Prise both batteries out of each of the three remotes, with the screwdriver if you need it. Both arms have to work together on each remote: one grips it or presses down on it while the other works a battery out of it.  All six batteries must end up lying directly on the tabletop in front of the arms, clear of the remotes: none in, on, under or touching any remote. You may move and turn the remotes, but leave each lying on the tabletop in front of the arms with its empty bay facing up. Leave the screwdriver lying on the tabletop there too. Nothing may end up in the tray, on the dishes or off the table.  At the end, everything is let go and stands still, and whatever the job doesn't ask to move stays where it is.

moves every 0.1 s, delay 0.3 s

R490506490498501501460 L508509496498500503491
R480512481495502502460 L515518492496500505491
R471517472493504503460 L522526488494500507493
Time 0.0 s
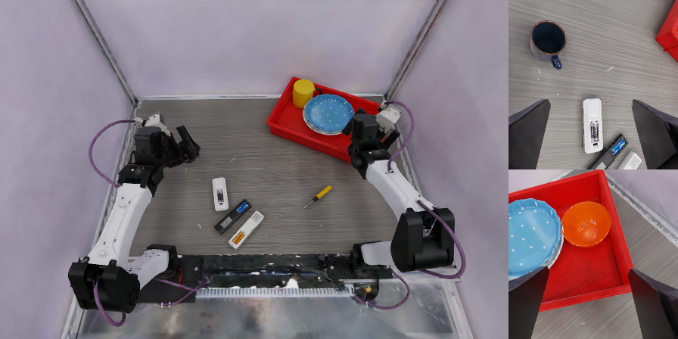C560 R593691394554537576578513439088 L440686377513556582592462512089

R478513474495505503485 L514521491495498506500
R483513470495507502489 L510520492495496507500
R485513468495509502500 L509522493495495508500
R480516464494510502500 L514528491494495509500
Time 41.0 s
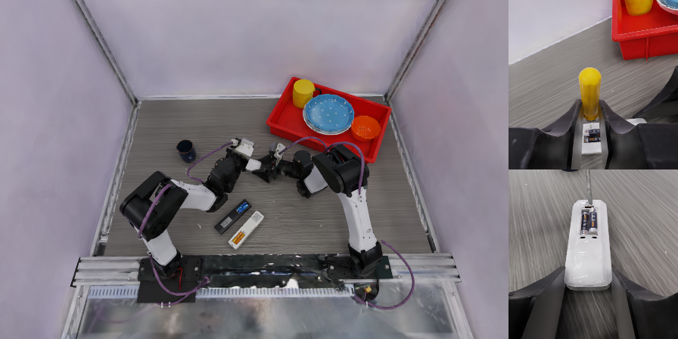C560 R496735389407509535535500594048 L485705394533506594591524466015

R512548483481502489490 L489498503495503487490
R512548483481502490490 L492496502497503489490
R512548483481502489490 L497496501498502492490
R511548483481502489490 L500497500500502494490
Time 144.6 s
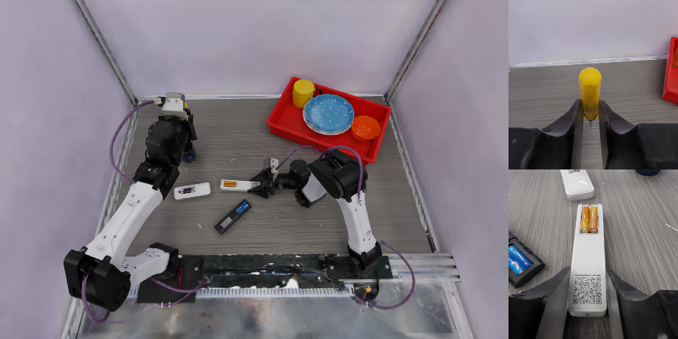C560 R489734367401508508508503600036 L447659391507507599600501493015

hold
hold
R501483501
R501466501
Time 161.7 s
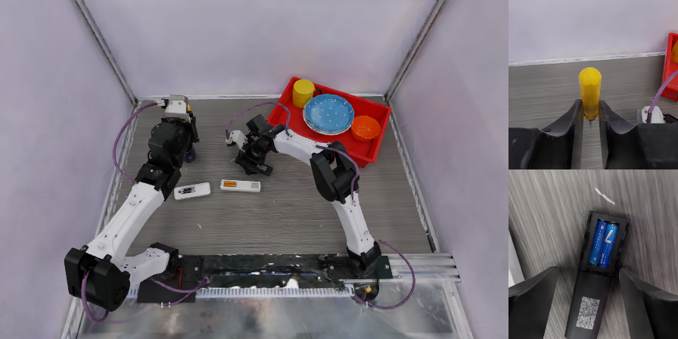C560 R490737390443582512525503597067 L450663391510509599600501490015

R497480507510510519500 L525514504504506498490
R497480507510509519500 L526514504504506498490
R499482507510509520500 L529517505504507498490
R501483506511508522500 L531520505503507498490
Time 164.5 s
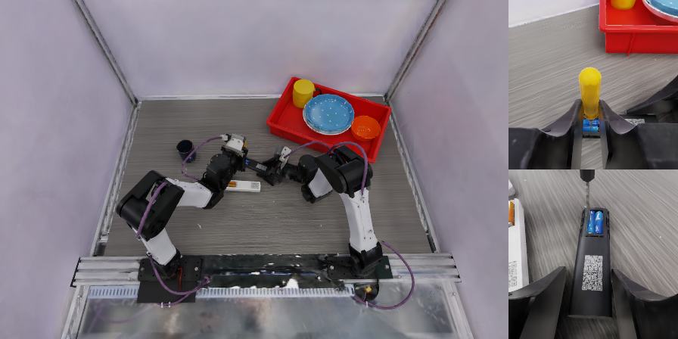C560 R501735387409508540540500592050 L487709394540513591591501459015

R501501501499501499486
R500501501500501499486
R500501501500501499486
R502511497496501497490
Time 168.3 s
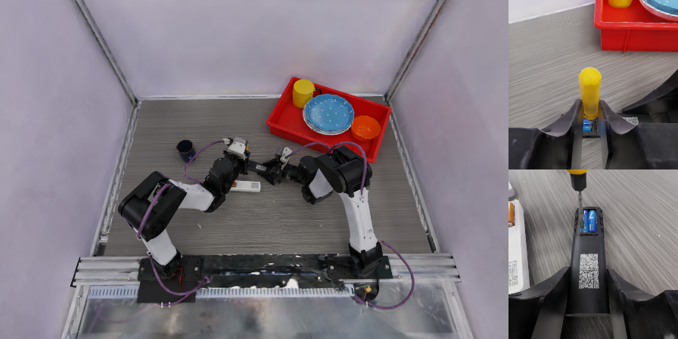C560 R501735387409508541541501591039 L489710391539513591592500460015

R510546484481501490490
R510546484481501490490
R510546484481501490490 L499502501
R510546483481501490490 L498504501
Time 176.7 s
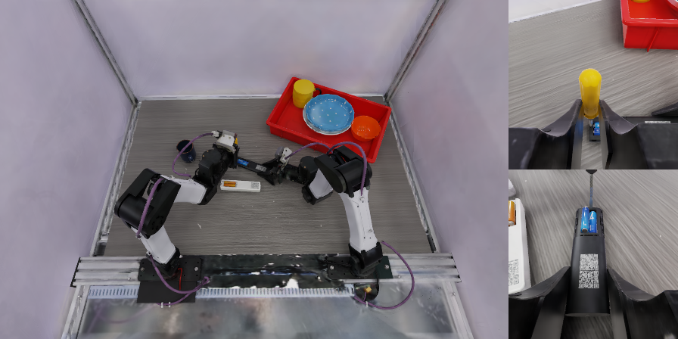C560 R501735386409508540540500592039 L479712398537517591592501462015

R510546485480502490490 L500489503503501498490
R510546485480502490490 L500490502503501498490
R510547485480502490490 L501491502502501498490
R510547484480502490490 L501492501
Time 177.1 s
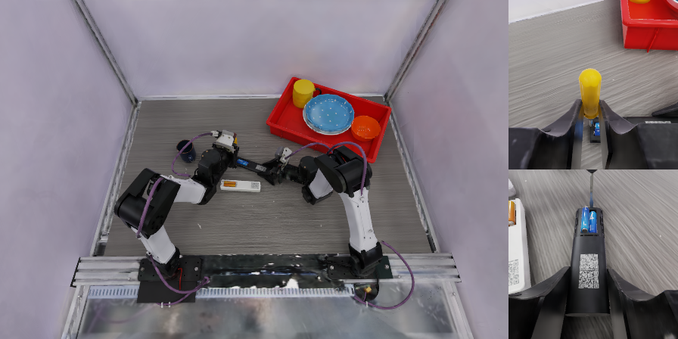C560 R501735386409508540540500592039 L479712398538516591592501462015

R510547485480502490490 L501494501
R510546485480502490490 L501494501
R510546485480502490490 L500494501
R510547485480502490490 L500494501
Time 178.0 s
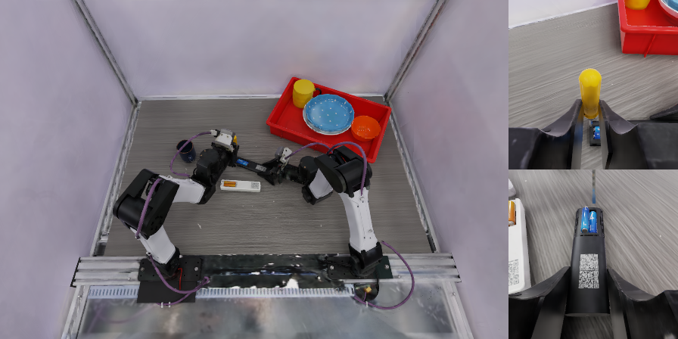C560 R501735386409508540540500592039 L479710398539514591592500461015

R510547485480502490490 L501502501499499501490
R510547485480502490490 L502505502498499502490
R510547485480502490490 L502507502
R510546485480502490490 L502508501
R510546485480502490490 L502517499495500503490
R510547485480502490490 L500525497493500504490
R510547485480502490490 L500533494490500505490
R510547485480502490490 L500540491488501506490
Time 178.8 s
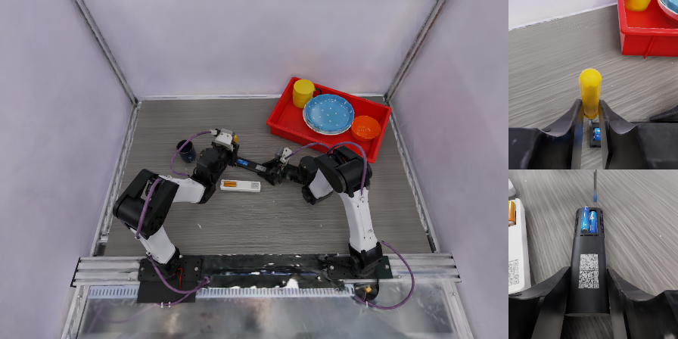C560 R501735386409508540540500592039 L479710399539514591592500461015

R510546485480502490490 L502539491488501506490
R510547485480502490490 L503536490489502505490
R510547484480502490490 L504533490490502504490
R510547484480502490490 L505532490489502504490
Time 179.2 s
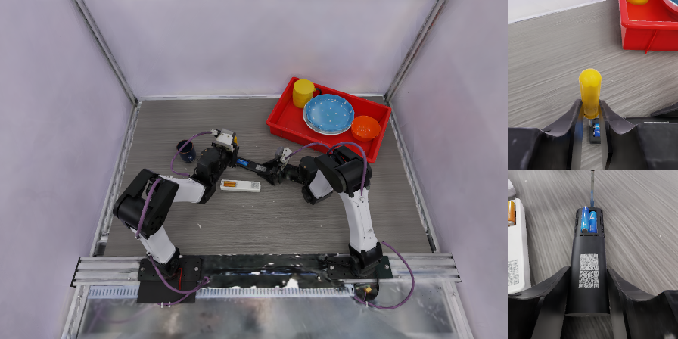C560 R501735386409508540540500592039 L479712398539517591592500461015

R510547485480502490490 L506532490489503503490
R510546485480502490490 L506532490489503503490
R510546485480502490490 L507532489489503503490
R510547485480502490490 L508532489489504503490
R510547485480502490490 L509532488489505503490
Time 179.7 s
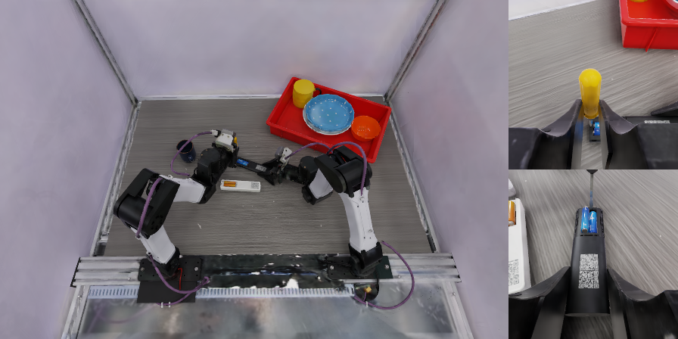C560 R501735386409508540540500592039 L479712398539518590592499461015

R510546485480502490490 L510532488489505503490
R510547484480502490490 L510532488489505503490
R510546485480502490490 L511528489491505502490
R510547485480502490490 L513526488492506501490
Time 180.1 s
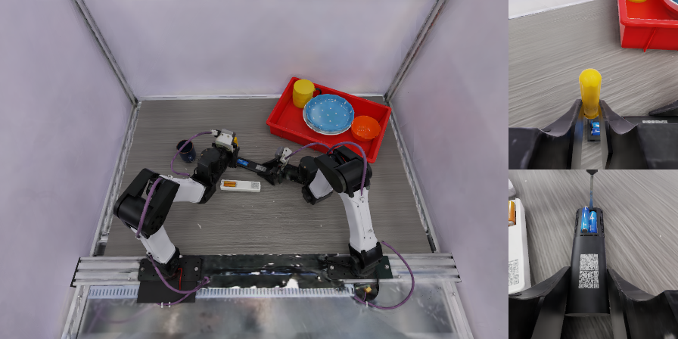C560 R501735386409508540540500592039 L479713398540518590592498460015

R510546485480502490490 L513524489492506501490
R510546485480502490490 L510531487492505502490
R510547485480502490490 L509536486491504504490
R510547485480502490490 L507540486490503504490
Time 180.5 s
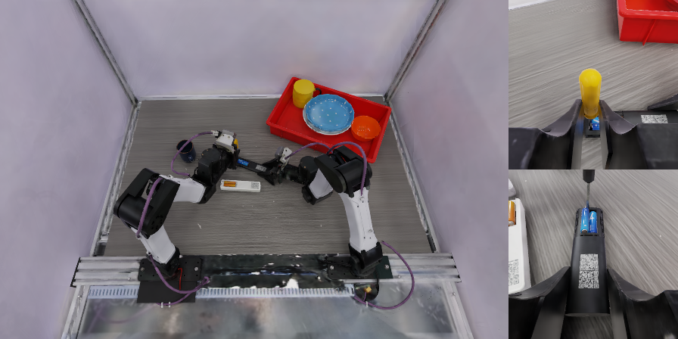C560 R501735386409508540540500592039 L480714397540521589591497459015

R510547484480502490490 L506542485490503505490
R510547484480502490490 L503543485490502506490
R510547484480501490490 L500544485489501507490
R509547483480501490490 L497546485488501509490
R509546483480501490490 L494547485488500510490
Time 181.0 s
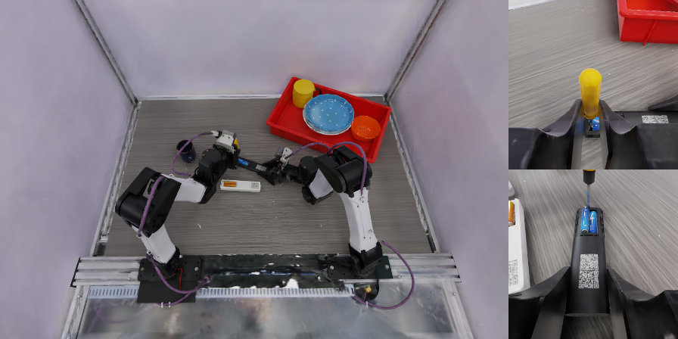C560 R501735386409508541541500591039 L480715398540520589591497460015

R509546483480501490490 L492549485488499510490
R509547483480501490490 L492549485488499510490
R509547483480501490490 L493548485488500510490
R509547483480501490490 L493548485488500510490
R509547483480501490490 L493548485487499510490
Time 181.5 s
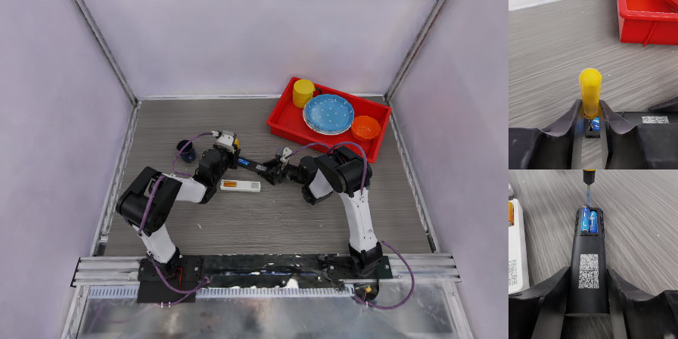C560 R501735387409508541541500591039 L480715398540520590592497460015

R509546483480501490490 L494548485487500510490
R509547483480501490490 L494549485487500510490
R509546483480501490490 L493548485487500510490
R509546483480500490490 L493548485487500510490
R509547482480500490490 L493548484487500510490
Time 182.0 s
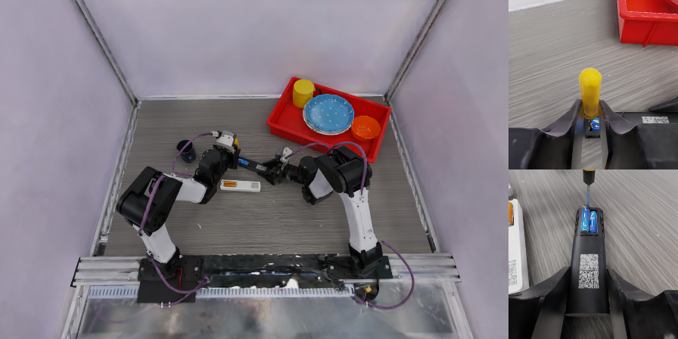C560 R501735387409508541541500591039 L480715398540519590592497460015

R509547482480500490490 L493548484487500510490
R509547482480500490490 L485548485485498504490
R509547482480500490490 L477549485483497498490
R509547482480500490490 L474550487480497492490
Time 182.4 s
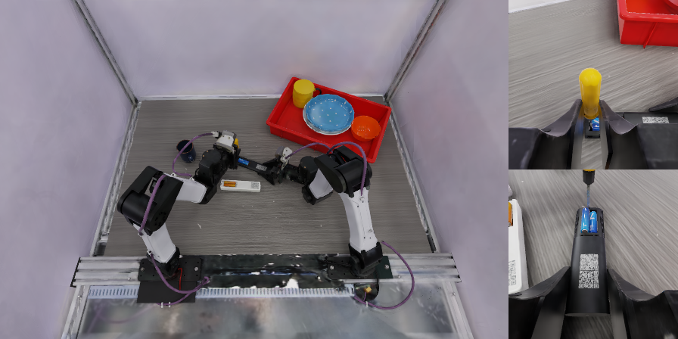C560 R501735387409508542542500591039 L480715398540518590592497460015

R509547482480500490490 L473551489477497488490
R509547482480500490490 L475553490476497486490
R509546482480500490490 L475554491475497486490
R509546482480500490490 L474554491476496485490
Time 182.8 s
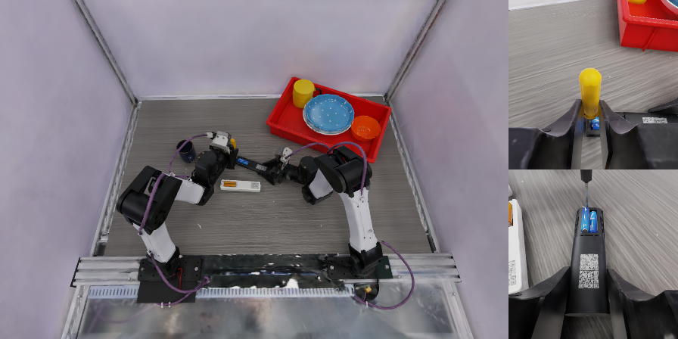C560 R501735387409508542542500591039 L477715398541516590591488461015

R509547482480500490490 L475554492476496485490
R509547482480500490490 L475550494477496484490
R509547482480500490490 L476545496479496484490
R509547482480500490490 L481534497485497488490
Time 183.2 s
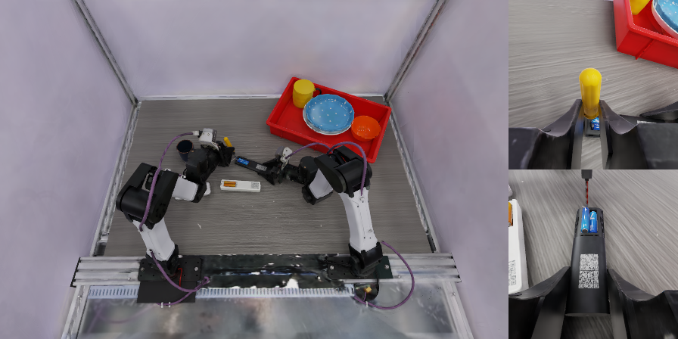C560 R501735387409508542542500591039 L473716400544515588586465463015

R509546482480500490490 L486522498491497493490
R509546482480500490490 L488506500496497497490
R509547482480500490490 L488492503501497499490
R509547482480500490490 L488484503503498503490
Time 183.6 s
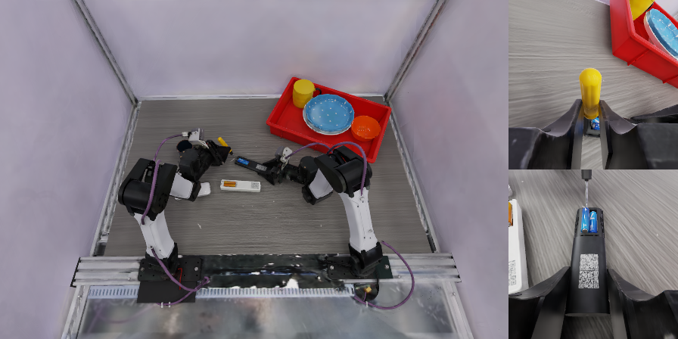C560 R501735387409508542542500591039 L469718402547514587577445467015

R509547482480500490490 L489476503504498508490
R509546482480500490490 L496466501508498515490
R509547482480500490490 L504460499510498521490
R509547482480500490490 L506470500509499518490
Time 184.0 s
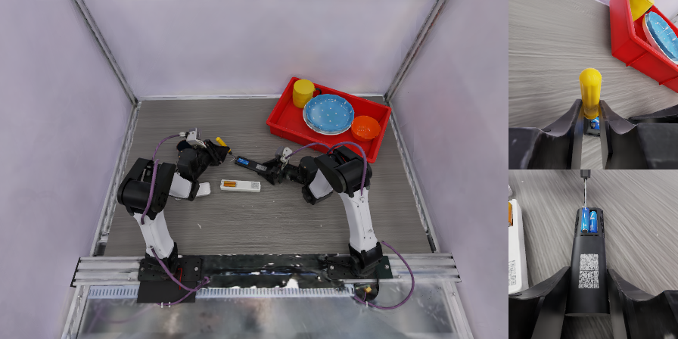C560 R501735387409508542542500591039 L469718402547514587575443468015

R509546482480500490490 L506482502506499513490
R509547482480500490490 L500496503503499508490
R509546482480500490490 L497502504501498506490
R509547482480500490490 L498498504502498504490
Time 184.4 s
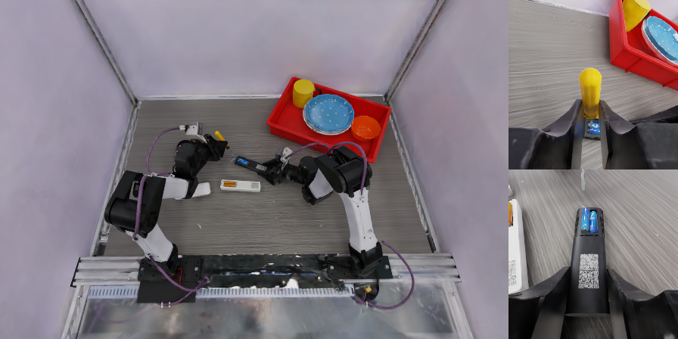C560 R501735387409508542542500591039 L469707401545512588582456464015

R509546482480500490490 L499496504502499503490
R509547482480500490490 L500495504502499502490
R509547482480500490490 L501494504
R509546482480500490490 L502494503
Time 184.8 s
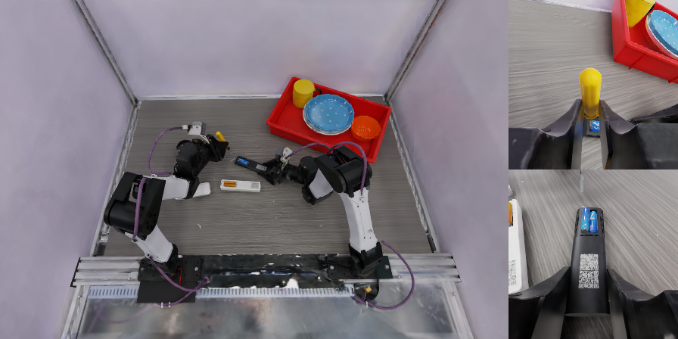C560 R501735387409508542542500591039 L468708401544515589585460465015

R509546482480500490490 L501496501
R509547482480500490490
R509547482480500490490
R509547482480500490490
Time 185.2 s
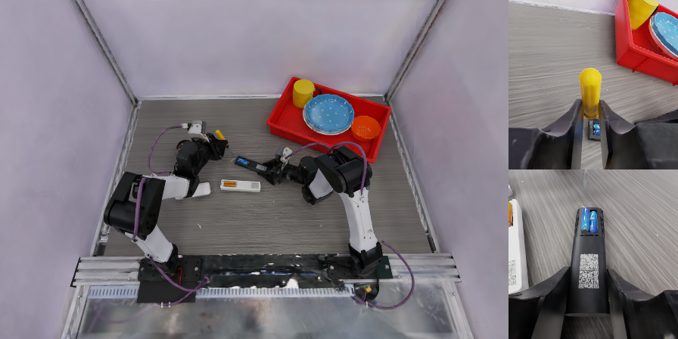C560 R501735387409508542542500591039 L468707402542514589586462466015

R509547482480500490490 L509501498503501506490
R509546482480500490490 L517503497506501513490
R509546482480500490490 L516502497506501512490
R509547482480500490490 L516503498506501514490
R509546482480500490490 L511504501507499515490
R509546482480500490490 L510505502507498515490
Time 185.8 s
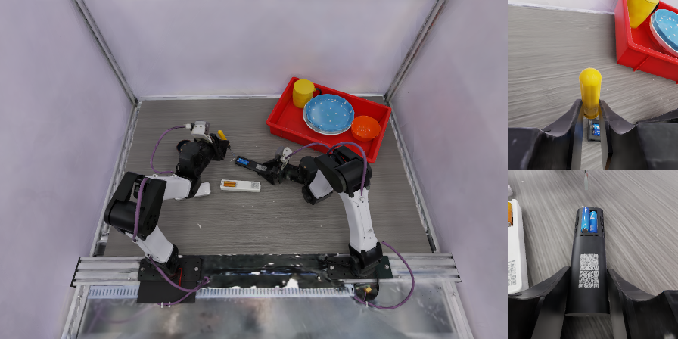C560 R501735387409508542542500591039 L471708401543514589587468463015

R509547482480500490490 L508506502505499512490
R509547482480500490490 L507508501503500510490
R509547482480500490490 L504507503503499509490
R509546482480500490490 L506507502503499509490
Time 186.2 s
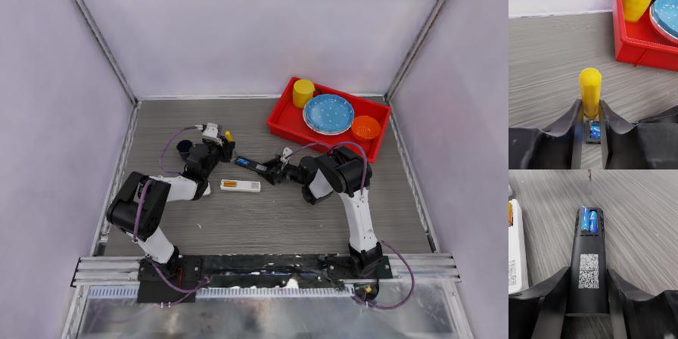C560 R501735387409508542542500591039 L476707400542514589590482460015

R509546482480500490490 L507508502503499509490
R509547482480500490490 L510509500503500509490
R509547482480500490490 L508508501503500508490
R509547482480500490490 L504506502502499506490
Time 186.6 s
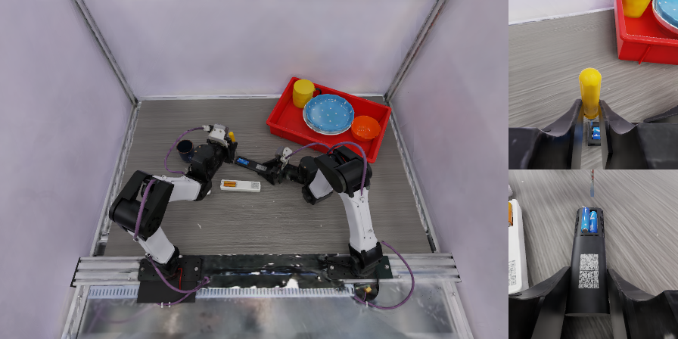C560 R501735387409508542542500591039 L478708400541514590591491460015

R509547482480500490490 L501504502502499504490
R509546482480500490490 L500502502
R509547482480500490490 L500503502
R509546482480500490490 L501503501
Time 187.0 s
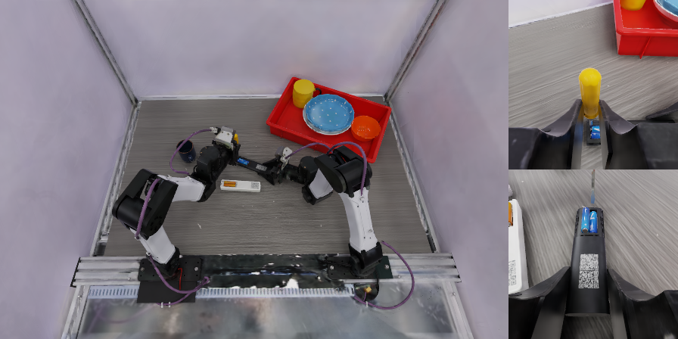C560 R501735387409508542542500591039 L480709399541515590591498459015

R509546482480500490490 L502503501
R509547482480500490490 L502501501
R509547482480500490490
R509547482480500490490 L500497501
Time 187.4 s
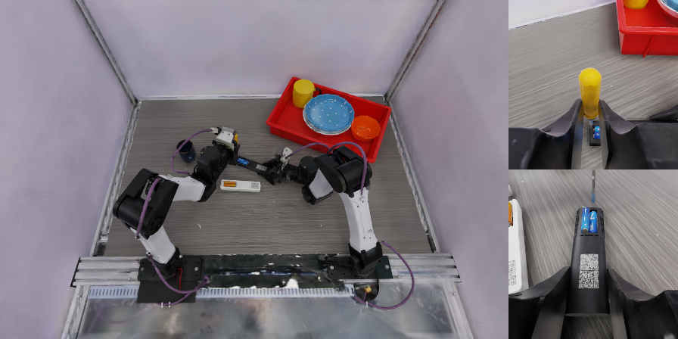C560 R501735387409508542542500591039 L480710400540516590591500459015

R509547482480500490490 L500498501
R509546482480500490490
R509546482480500490490
R509547482480500490490
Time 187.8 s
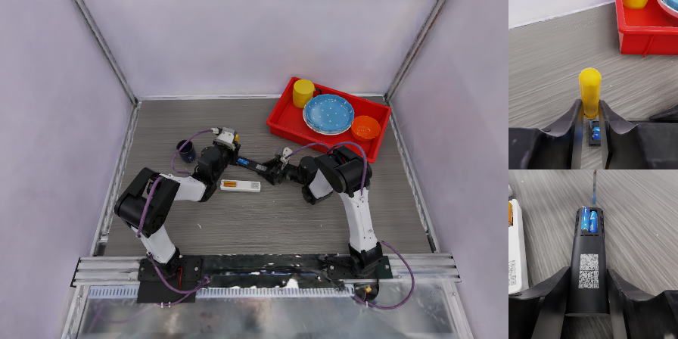C560 R501735387409508542542500591039 L480710400540515590591500459015

R509547482480500490490
R509547482480500490490
R509547482480500490490 L499503500
R509547482480500490490 L499505499
R509546482480500490490 L499507499
R509546482480500490490 L499508499
R509547482480500490490 L498515497497500501490
